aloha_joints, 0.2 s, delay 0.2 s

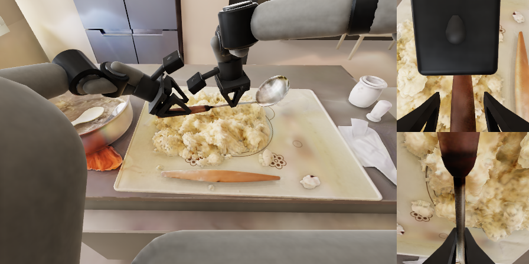R joints -91 21 -82 -92 7 52 -77, 501 -35 151, 2 -18 -98, 98 17 -1, 8. L joints -47 73 -48 -120 46 14 -47, 478 95 160, 15 -79 -59, -99 -17 -1, 47. Torso joints 699. Base. Camera 66 61 484, 70 0 -72, 0 -100 0
[-0.819, 1.273, -0.843, -2.091, 0.809, 0.246, -0.812, 0.52, -1.592, 0.369, -1.434, -1.604, 0.119, 0.904, -1.338, 0.08, 0.699, 0.000, 0.000, 0.000]

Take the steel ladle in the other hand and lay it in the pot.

[-0.811, 1.241, -0.849, -2.091, 0.793, 0.261, -0.791, 0.53, -1.592, 0.369, -1.434, -1.604, 0.119, 0.904, -1.338, 0.00, 0.699, 0.000, 0.000, 0.000]
